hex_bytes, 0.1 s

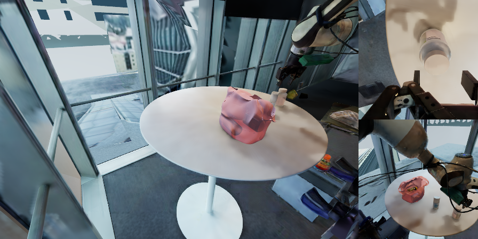R 569 255 786, -1 97 23, -99 2 -16, 61. Camera 382, -2 51 86, 100 4 0

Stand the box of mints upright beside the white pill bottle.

85A8F27497D88677E8636
